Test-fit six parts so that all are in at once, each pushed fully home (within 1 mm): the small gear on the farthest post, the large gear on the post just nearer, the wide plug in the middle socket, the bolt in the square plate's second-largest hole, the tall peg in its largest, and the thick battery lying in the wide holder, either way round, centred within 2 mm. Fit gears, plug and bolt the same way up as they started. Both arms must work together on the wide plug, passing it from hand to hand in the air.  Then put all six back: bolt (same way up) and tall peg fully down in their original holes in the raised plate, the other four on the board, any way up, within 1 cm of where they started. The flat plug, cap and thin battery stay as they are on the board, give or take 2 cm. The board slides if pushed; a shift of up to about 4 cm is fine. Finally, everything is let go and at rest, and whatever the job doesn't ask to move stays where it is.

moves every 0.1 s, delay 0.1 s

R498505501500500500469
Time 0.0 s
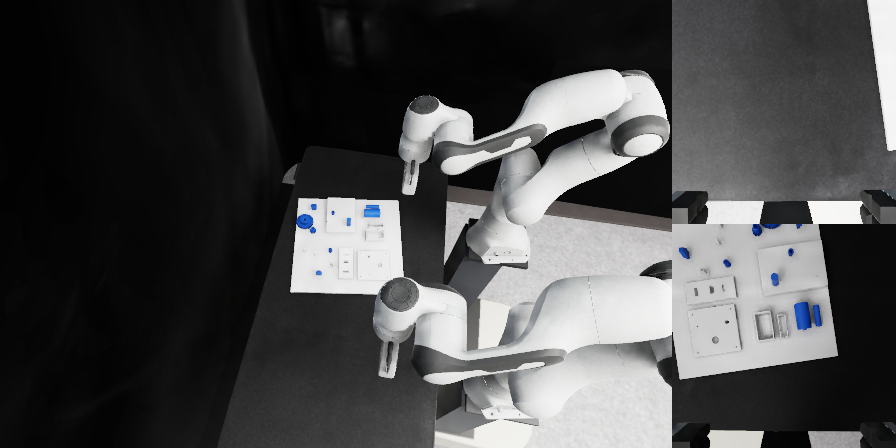C559 R553754439501600498519502598078e666668419 L529756316504600499520500598079e640667296

R496510502500499500469
R492524506500498500485
R488539509500497499507
R482561515500495498500
R477577519500494497500
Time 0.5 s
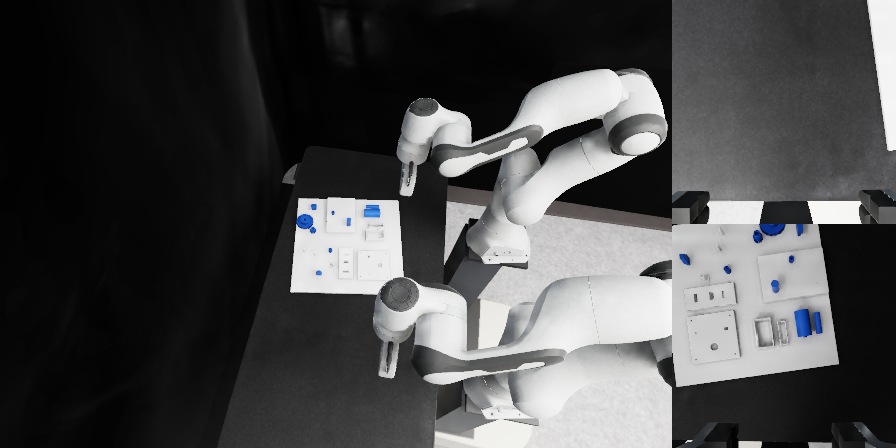C559 R551758440497600499517502598048e662667420 L529756316504600499520500598078e640667296

R472589523501493496500
R470595525501493495500
R470594525501493495500
R470591524502493495500
R471579522501493496500
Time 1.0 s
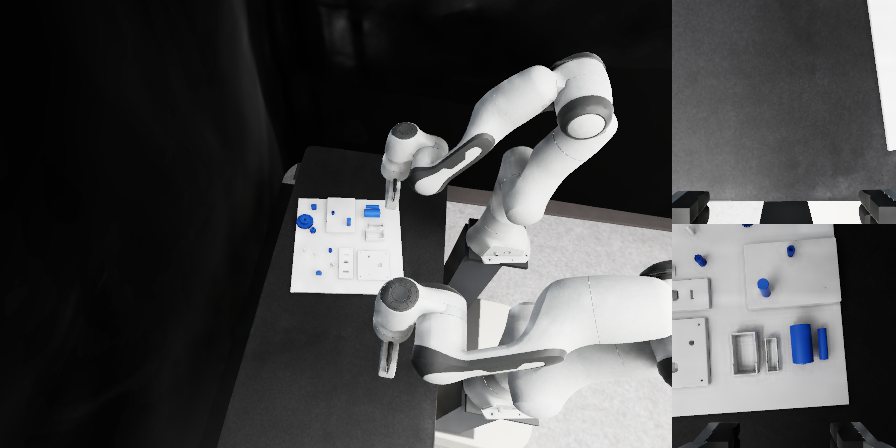C559 R542786447496600499510502599047e632661426 L529756316504600499520500598078e640667296

R472570519501494496500
R477557515500495497500
R481547512500497498500
R485539509
R489534507
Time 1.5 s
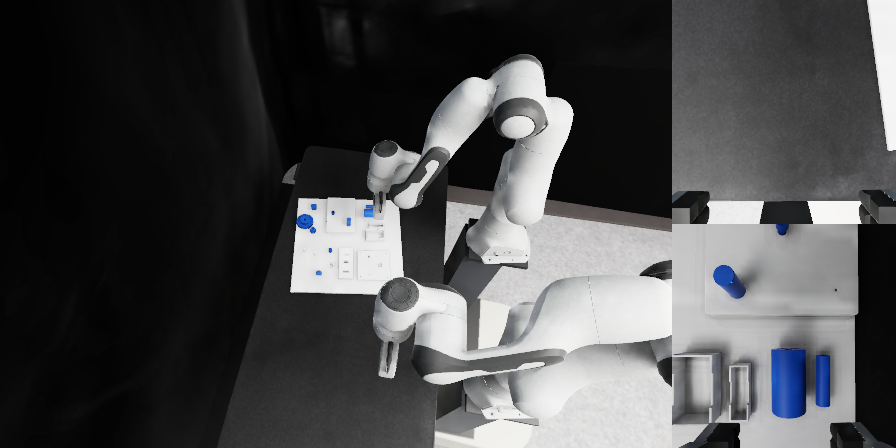C559 R535808453499600501504499600047e603667432 L529756316504600499520500598078e640667296

R492529504
R495525502
R496519501
R497514500
R497510500
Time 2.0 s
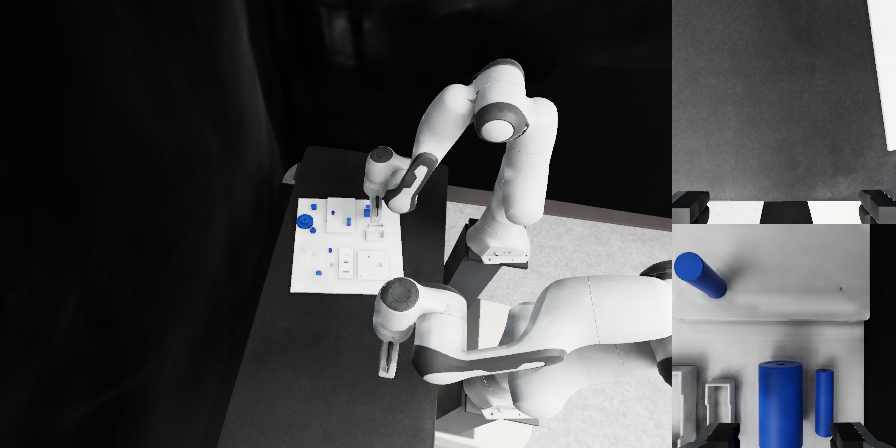C559 R533815454500600501503499600047e595671433 L529756316504600499520500598078e640667296

R497508500
R498507499
R498507499
R499506500
R499504500
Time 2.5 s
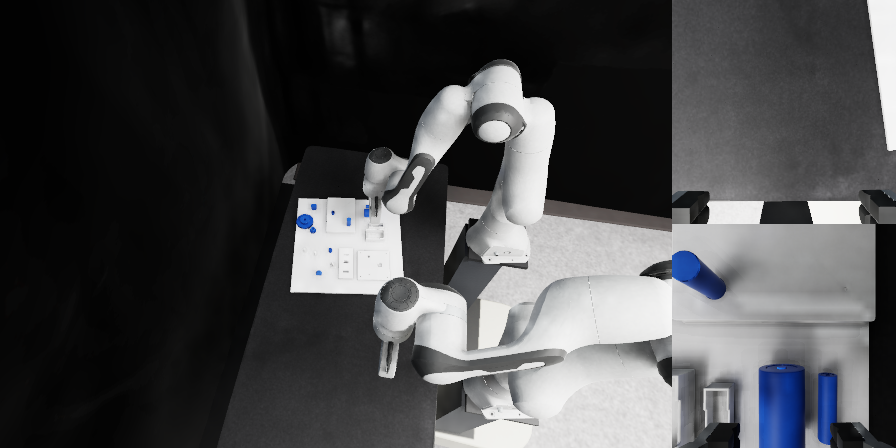C559 R532816454500600500503500600047e593672434 L529756316504600499520500598078e640667296

R499502501
hold
hold
R501498499
R501498499
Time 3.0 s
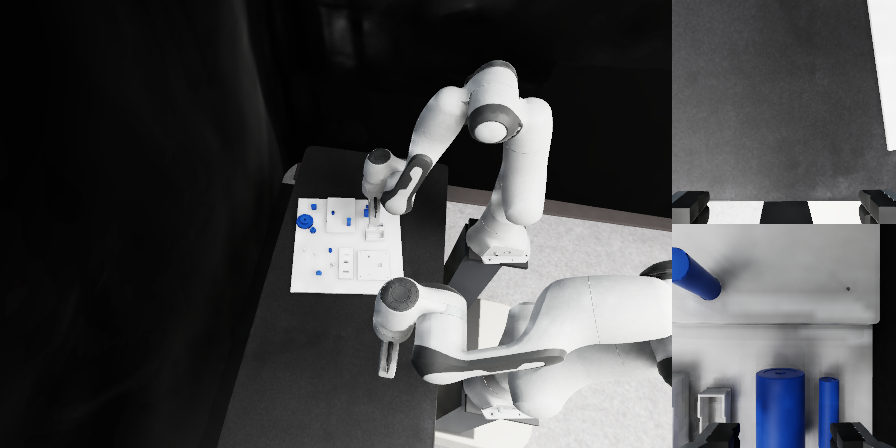C559 R532817454500600500503500600047e592673434 L529756316504600499520500598078e640667296

R501498499
R501498499
R501498499
R501498499
R501498499
R502503498
R503507497
R503511498
R503516498
R504517499
R504517500
R503513501
R502509501
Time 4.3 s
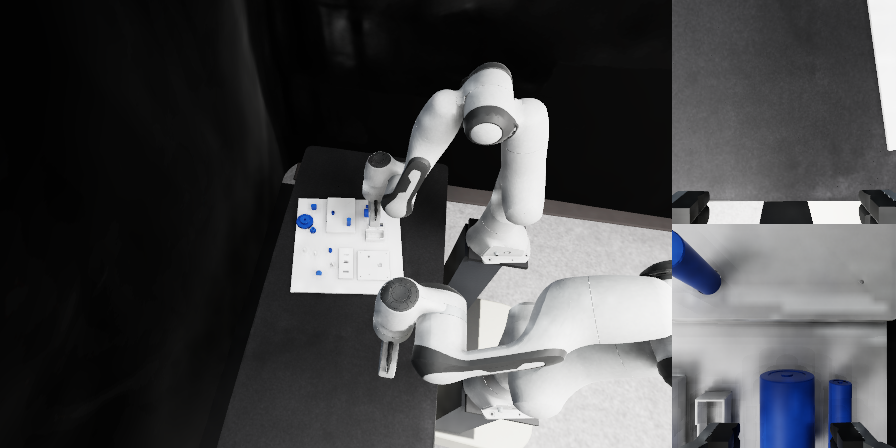C559 R532820453500600500503500600047e589675435 L529756316504600499520500598078e640667296

R500506501
R500504501
R500504501
R500503501
R499502501
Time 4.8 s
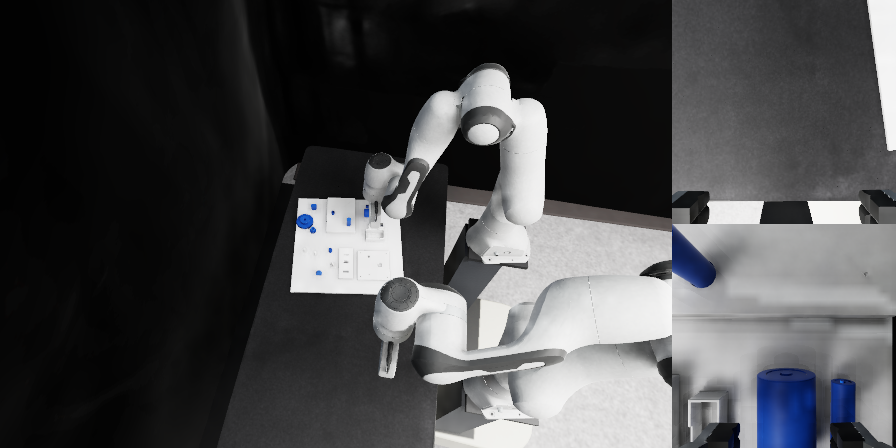C559 R533822453500600500503500600047e588675435 L529756316504600499520500598078e640667296

hold
hold
hold
R499500500500499500460
R500500500500499500460
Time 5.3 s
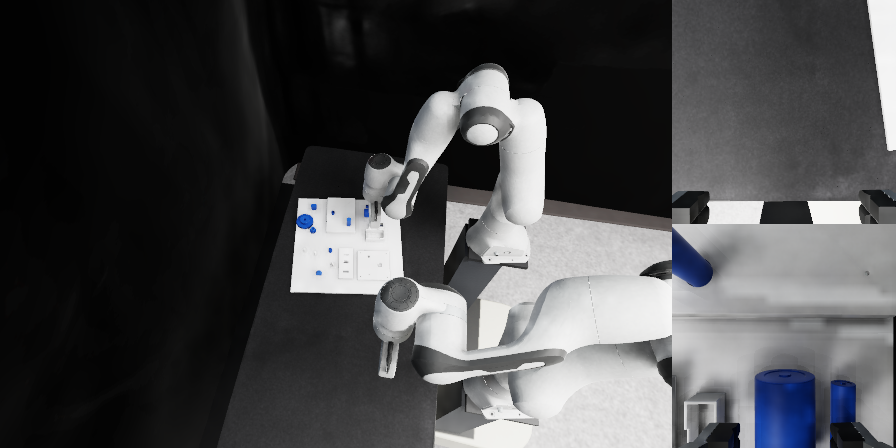C559 R533822453500600500503500600039e588676435 L529756316504600499520500598078e640667296

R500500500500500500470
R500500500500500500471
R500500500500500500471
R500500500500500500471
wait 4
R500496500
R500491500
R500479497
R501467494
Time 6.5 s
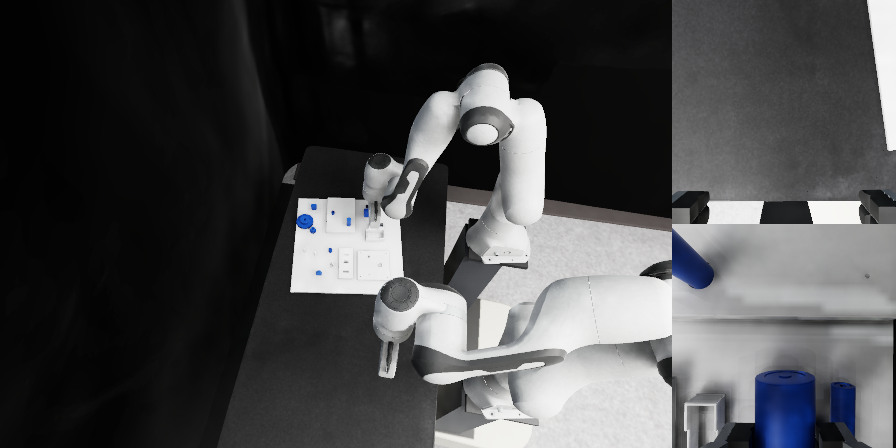C559 R532822453499600500503500600030e588675435 L529756316504600499520500598078e640667296

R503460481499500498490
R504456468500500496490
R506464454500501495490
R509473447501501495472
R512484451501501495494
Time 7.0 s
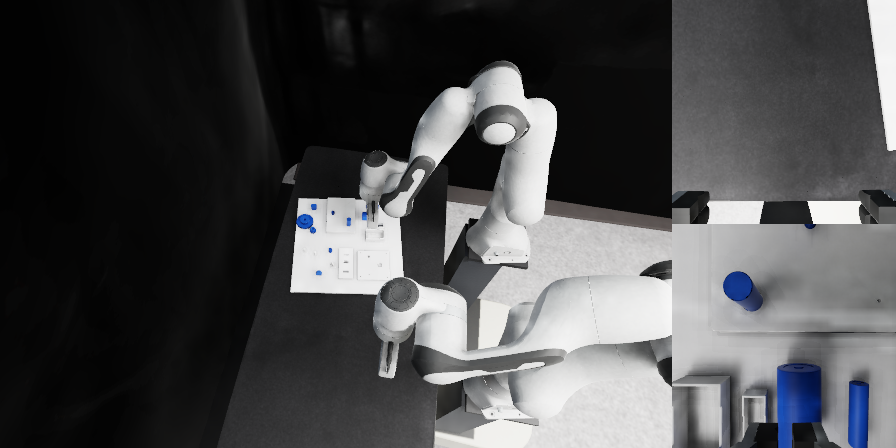C559 R530813445502600498503502600003e594671431 L529756316504600499520500598078e640667296

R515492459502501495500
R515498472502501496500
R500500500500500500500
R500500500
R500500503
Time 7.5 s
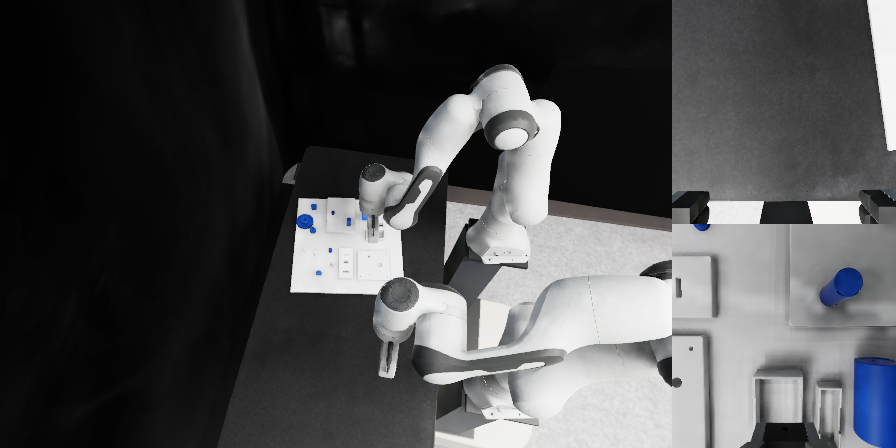C559 R530813433505600497504503600000e596670427 L529756316504600499520500598078e640667296

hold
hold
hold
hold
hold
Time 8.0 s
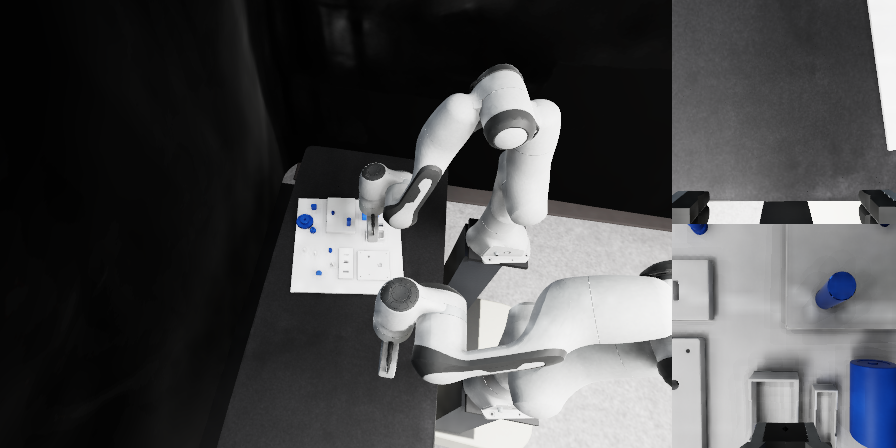C559 R530813433505600497504503600000e596670427 L529756316504600499520500598078e640667296

hold
R501501505500500500540
R502502510501500500540
R502506524501499501538
R502509536502498503516
R503511543502498503500
R504512544502498503500
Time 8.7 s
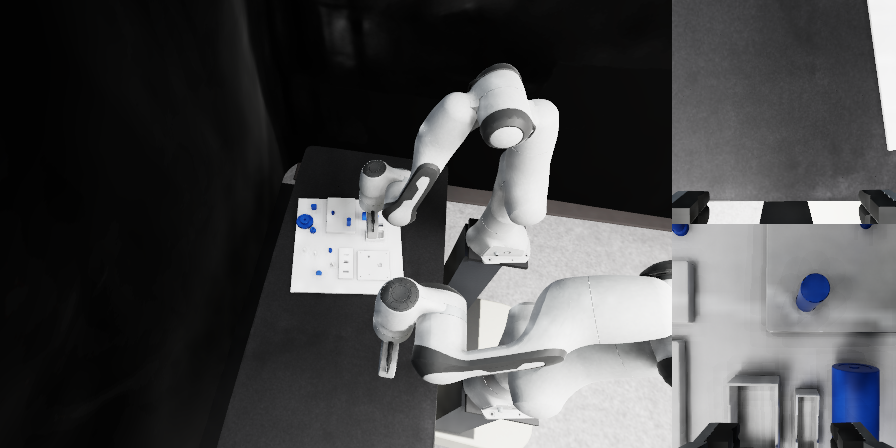C559 R530814439503600498503502600047e594671429 L529756316504600499520500598078e640667296

R504510533502498502500
R503507523
R501503511
R499500505
R499499502
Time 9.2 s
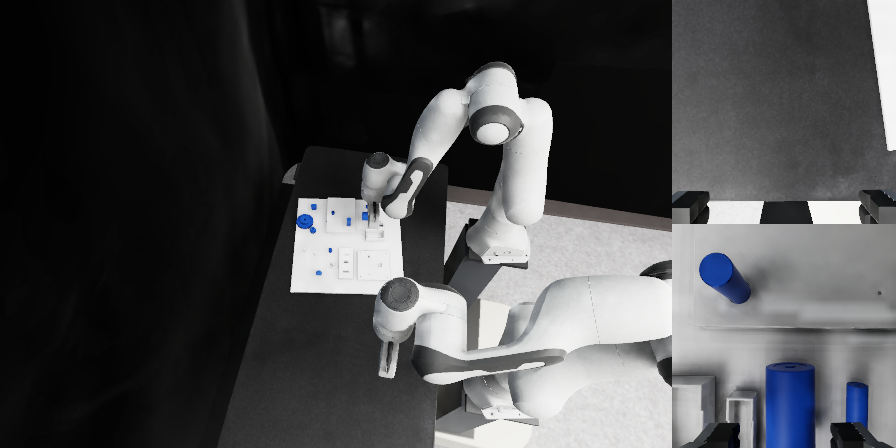C559 R531818449500600499502501600047e592673433 L529756316504600499520500598078e640667296

R499498502
R499498502
R499498502
R499498502
R499498502
R499498502
hold
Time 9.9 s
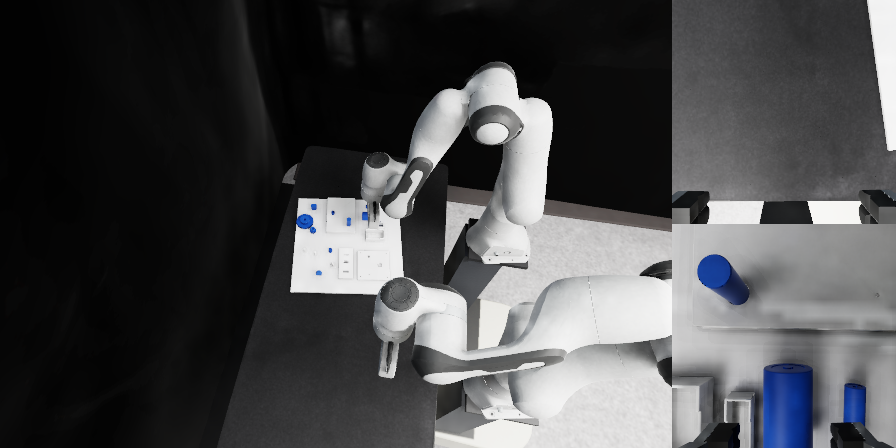C559 R531817450500600499502501600047e592673433 L529756316504600499520500598078e640667296

hold
hold
hold
Re501500500
R500499501e501500500
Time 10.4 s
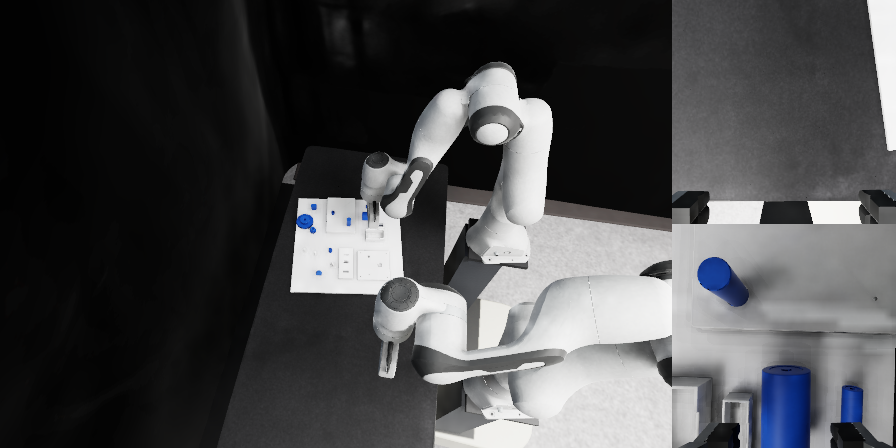C559 R531817450500600500501500600047e592673433 L529756316504600499520500598078e640667296

Re501500500
Re501500500
hold
hold
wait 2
R500504499500501501500
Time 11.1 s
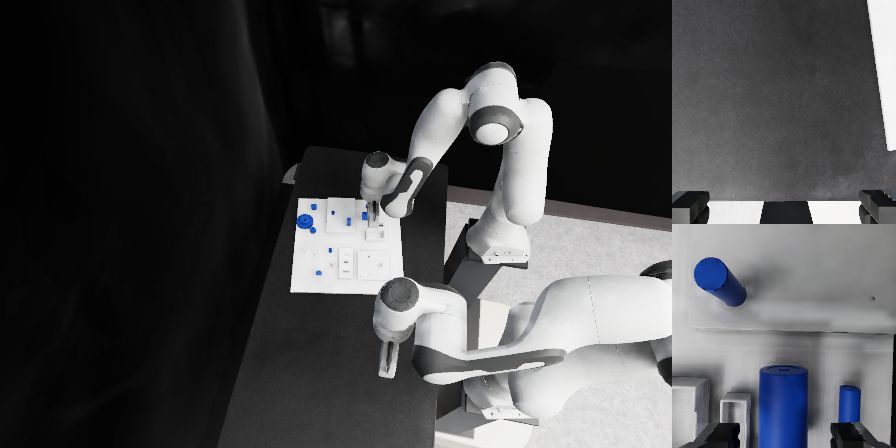C559 R530817450500600500501500600047e591673433 L529756316504600499520500598078e640667296

R500509499
R500514499
R500519499
R499521499
R499520499
R498516499
R496512499
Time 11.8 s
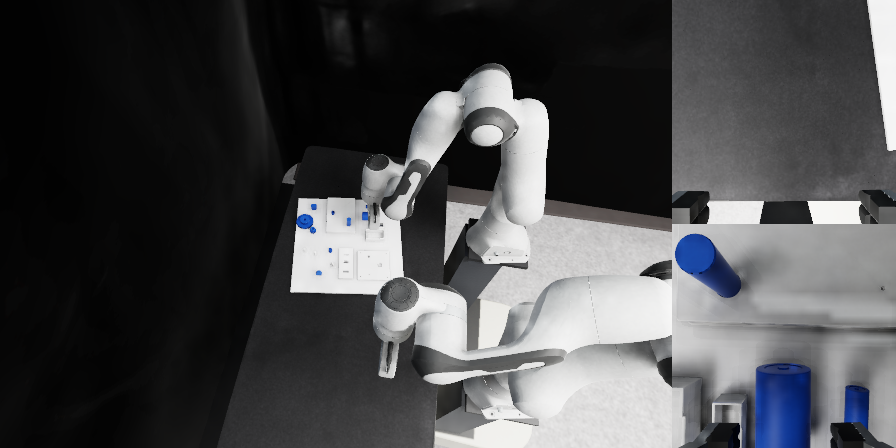C559 R531820450501600500501500600047e589675434 L529756316504600499520500598078e640667296

R496509499
R496507499
R496507498
R496507498
R497507499
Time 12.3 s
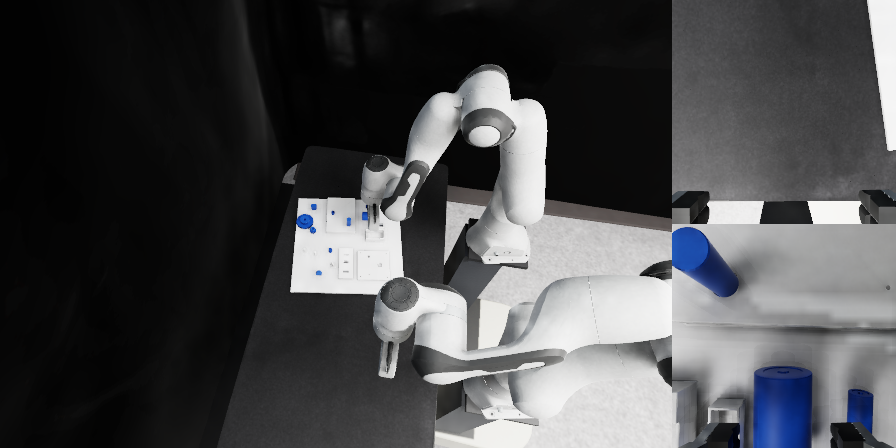C559 R531821450500600500501500600047e588676434 L529756316504600499520500598078e640667296

R498506500
R499504501
hold
R500499501499501500460
R500498500500501500460
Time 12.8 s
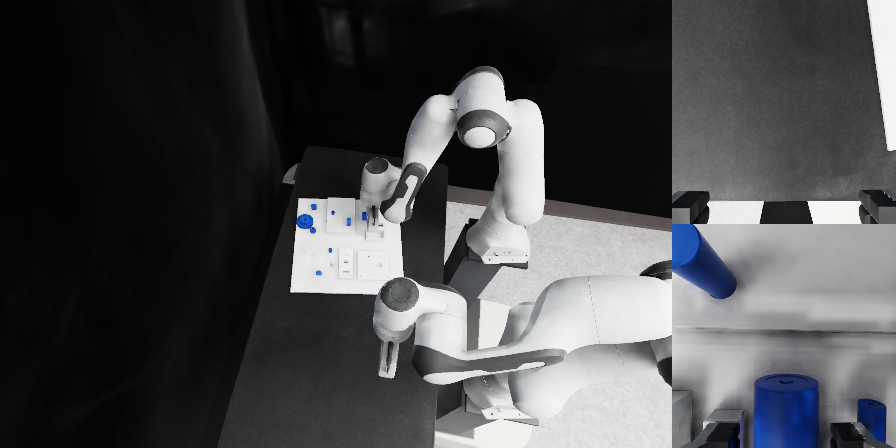C559 R530824450500600500502500600039e586677434 L529756316504600499520500598078e640667296

R501498500500500500469
R501498500500499500469
R501498500500499500469
R501498500
R501498500
R501498500
R501498500
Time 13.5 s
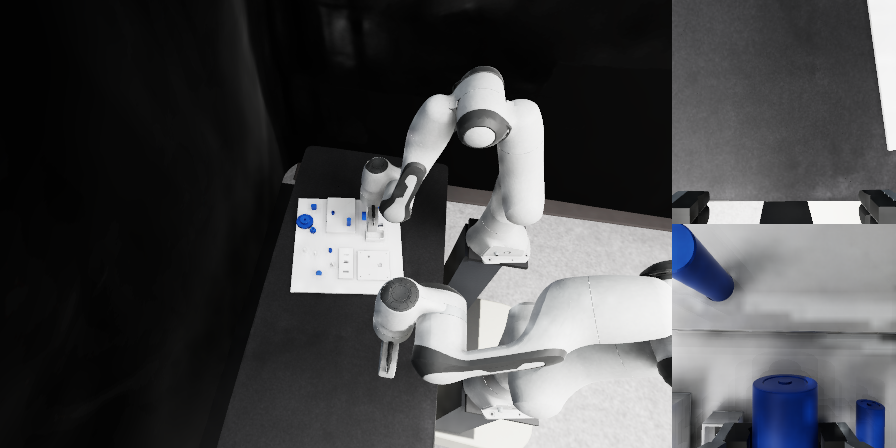C559 R530824450499600500502500600032e586677435 L529756316504600499520500598078e640667296

R501498500
R501498500
R501498499
R501498499
R501498499
R501498499
R501498499
R501498499
R501498499
R501493499
R501488499
R503476495
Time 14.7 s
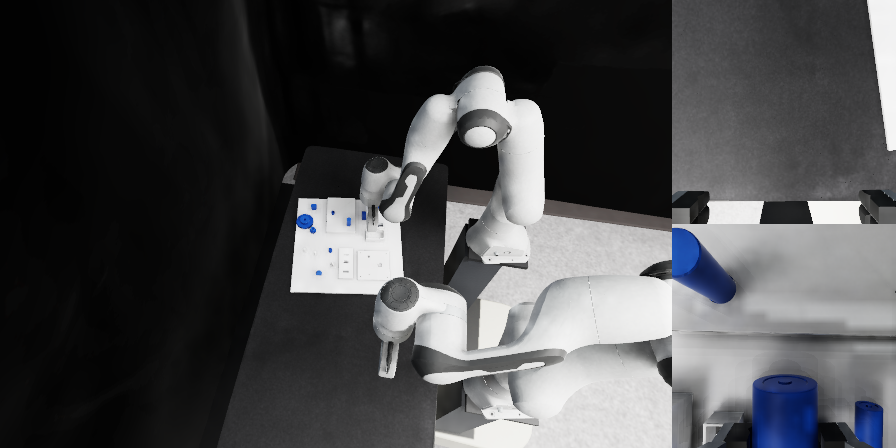C559 R530823450499600500502500600032e588676434 L529756316504600499520500598078e640667296

R504465491500501498490
R508465476500502496490
R511469463500503495490
R512481455501503494490
R513493455501502494490
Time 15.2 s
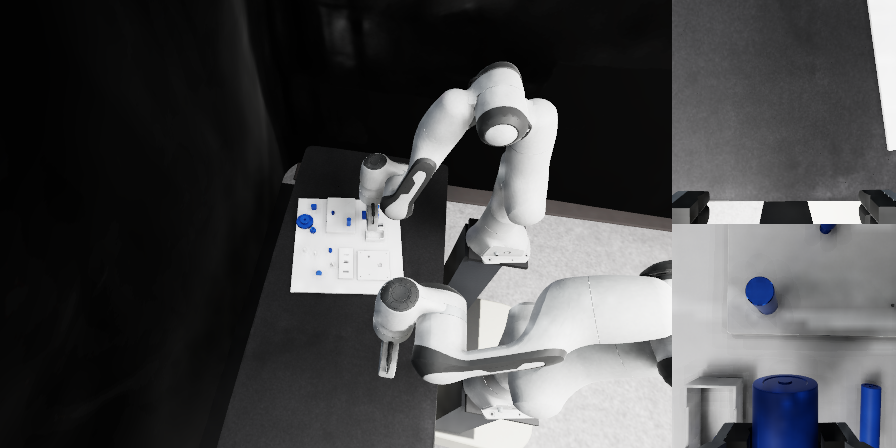C559 R530813443502600498502502600032e595671430 L529756316504600499520500598078e640667296

R511504466502502495490
R509512477502501496490
R507515490502501497490
R504517498502501497490
R502516502502501498490
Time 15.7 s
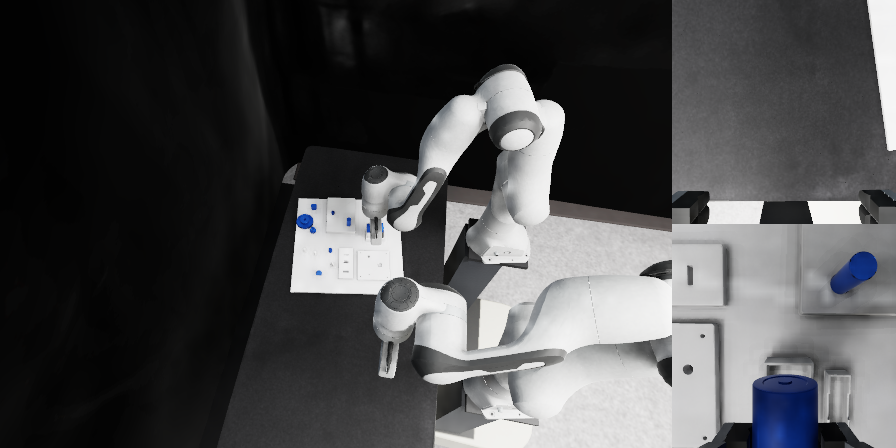C559 R533812430507600497503502600032e597669426 L529756316504600499520500598078e640667296

R500515503502501498490
R499513503
R498512503
R498511503
R498511503
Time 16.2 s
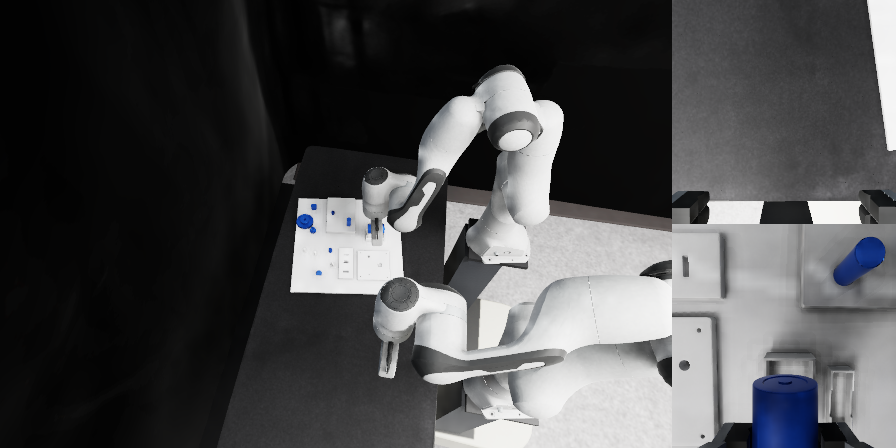C559 R534813430508600497503502600032e596670425 L529756316504600499520500598078e640667296

R497510503
R496508503
R495505503
R495502502
R497499501
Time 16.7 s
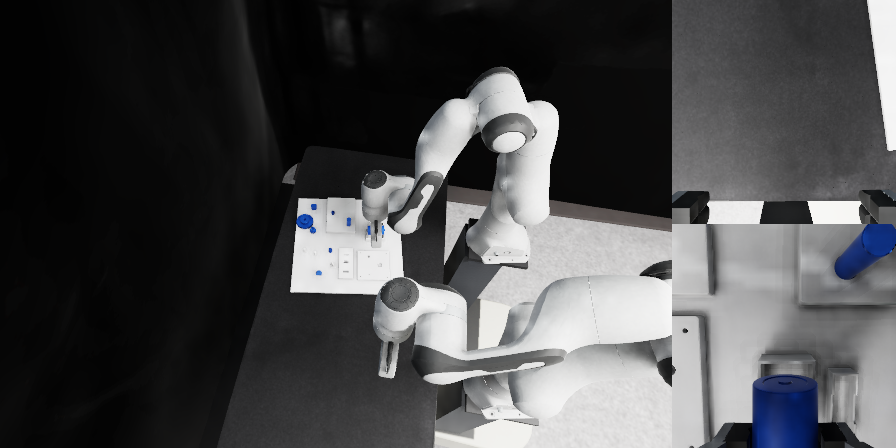C559 R534816431509600499504501600032e594671426 L529756316504600499520500598078e640667296

R499498500
R501498499
R501498499
R502498499
R502498500
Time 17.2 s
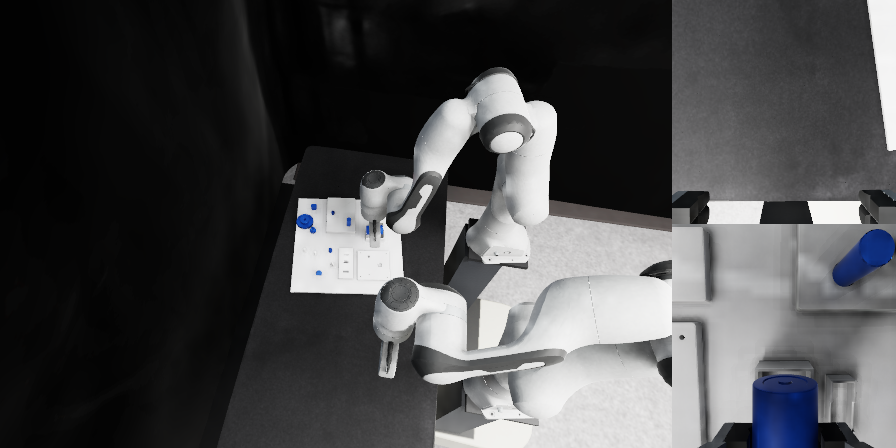C559 R533816431509600499504500600032e593672426 L529756316504600499520500598078e640667296

R502498500
R502498500
R502498500
R502498500
R502500500
R503503500500500499490
R504505500
R504507500
R504509499
R504510499
R503511500
R502512500
R502511500
R501511500
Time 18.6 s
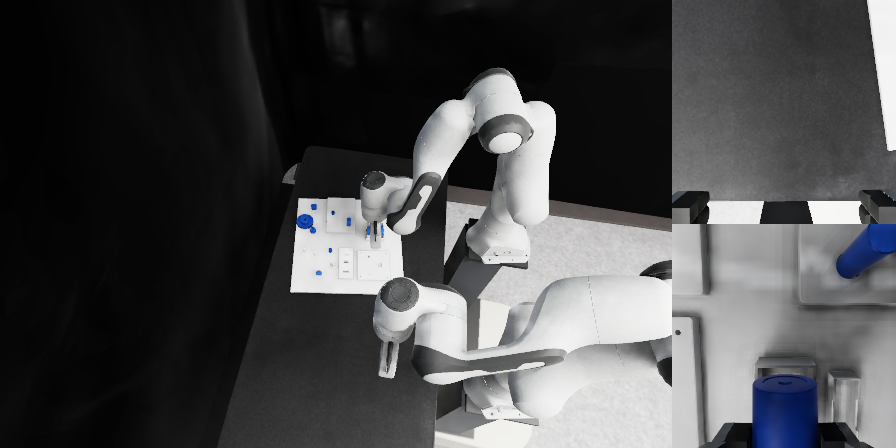C559 R534818431510600499504500600032e592672426 L529756316504600499520500598078e640667296

R501510500
R501510500
R501510500
R500510500
R500510500
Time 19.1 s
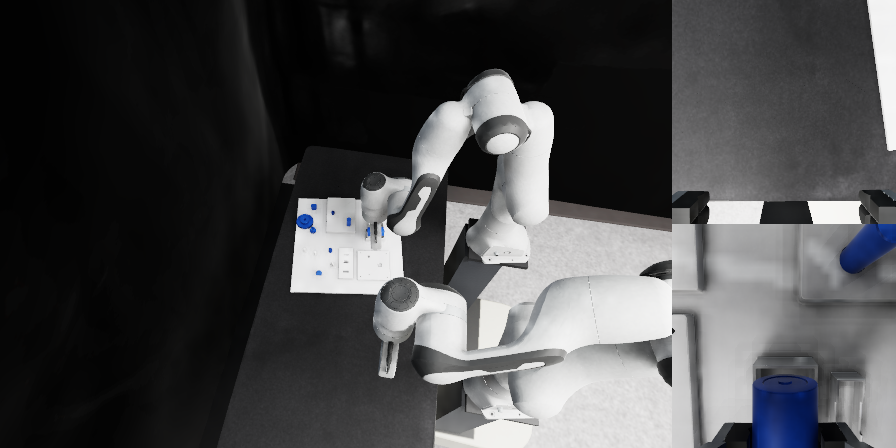C559 R534819431510600499504500600032e591673426 L529756316504600499520500598078e640667296

R499510500
R498509500
R498509500
R497508500
R496508501
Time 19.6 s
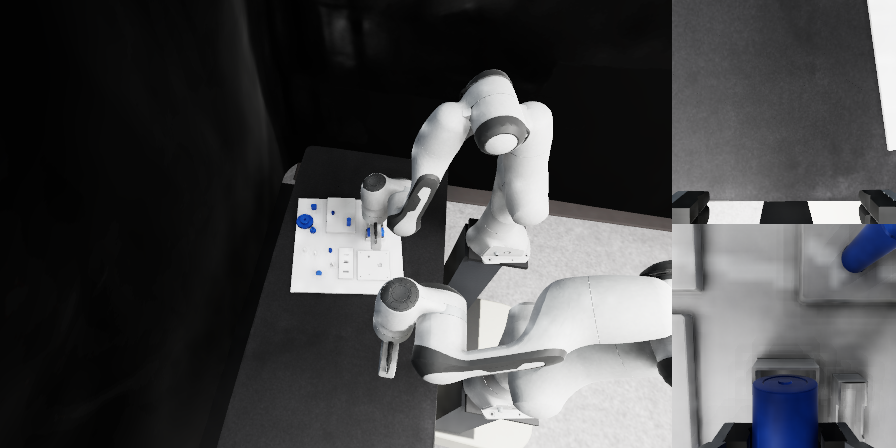C559 R534820431509600499504500600032e590673426 L529756316504600499520500598078e640667296

R495509501
R495509501
R495509500
R495509500
R495509500
R496510500500500502490
R496511500500500503490
R498511500500500504490
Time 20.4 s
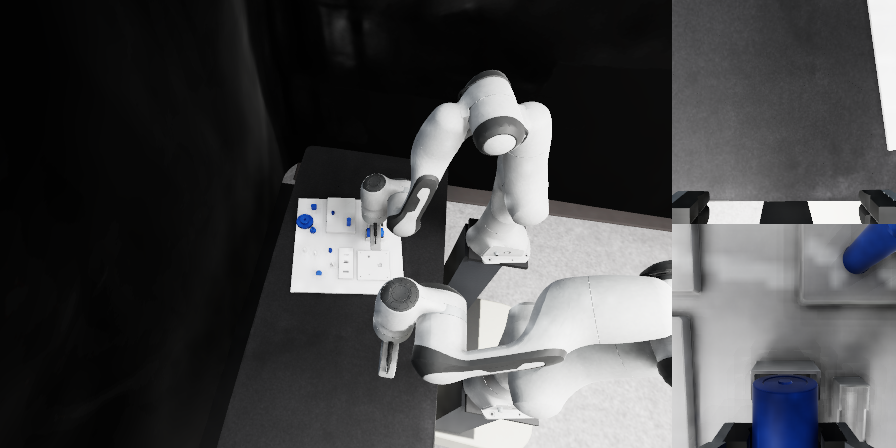C559 R533821431508600499504500600032e590674426 L529756316504600499520500598078e640667296

R501510500500500504490
R502508500500500505490
R502506500500500504490
R502505500
R502504501
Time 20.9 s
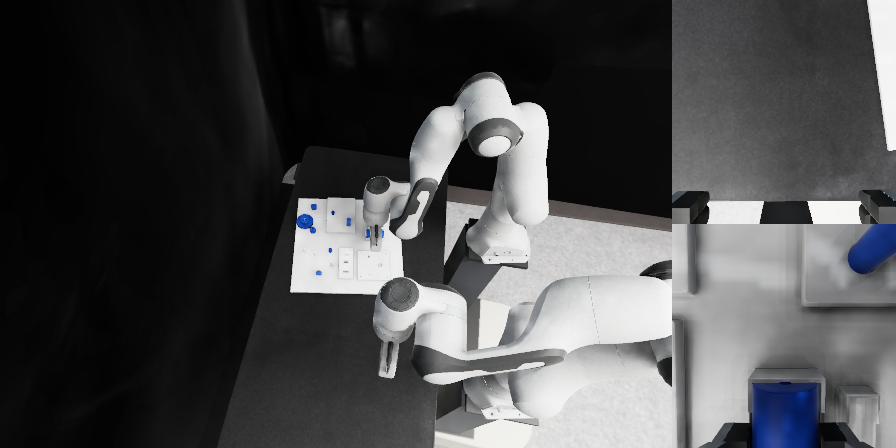C559 R533823431504600500504500600032e587675426 L529756316504600499520500598078e640667296

R502503501
R502503501
R502503501
R502503501
R502503501
R502503501
R502503501
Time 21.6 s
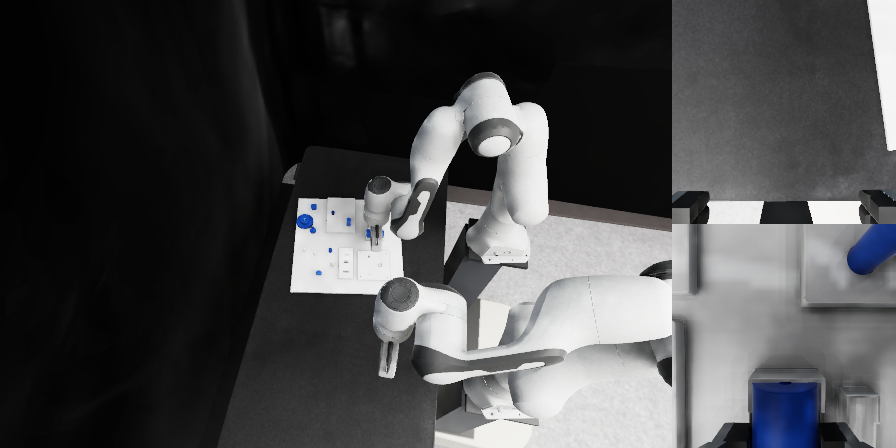C559 R533823431502600500504500600032e587675426 L529756316504600499520500598078e640667296

R502503501
R502503501
R502503501
R502503501
R502503501
R502503501
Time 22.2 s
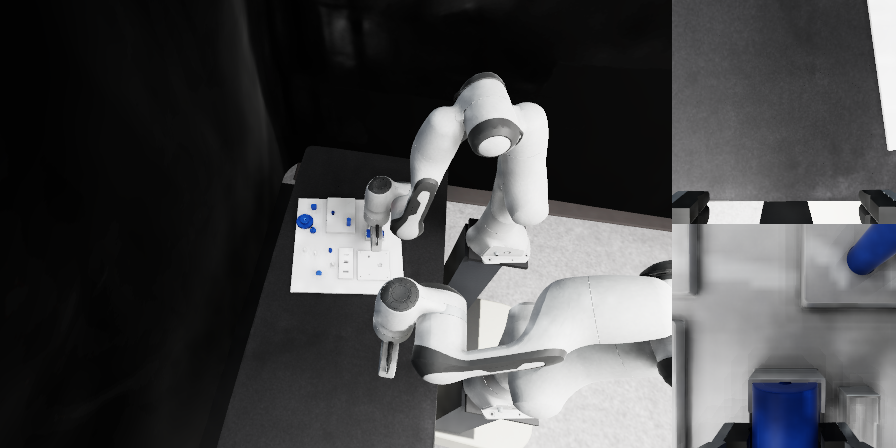C559 R533823431502600500504500600032e587675426 L529756316504600499520500598078e640667296

R502503501
R501501500500500499517
R500498500500500499517
R500497500500500499517
R500496496500499499506
R500490493
